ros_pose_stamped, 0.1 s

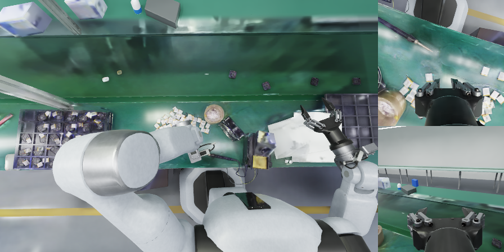R 420 -318 251, 93 27 -25, 28 -96 0, 90. L 301 174 36, -1 1 -100, -29 96 1, 29. Camera 280 170 931, 11 -1 -99, -6 -100 0
right_pose: {position: {x: 0.4196, y: -0.3176, z: 0.2513}, orientation: {x: -0.783, y: -0.113, z: -0.605, w: 0.084}}
right_gripper: {position: 0.0898}
left_pose: {position: {x: 0.3014, y: 0.1736, z: 0.0363}, orientation: {x: 0.146, y: -0.989, z: -0.004, w: 0.004}}
left_gripper: {position: 0.0287}

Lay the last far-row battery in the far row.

left_pose: {position: {x: 0.3196, y: 0.1350, z: 0.0356}, orientation: {x: 0.176, y: -0.984, z: 0.002, w: 0.001}}
left_gripper: {position: 0.0284}
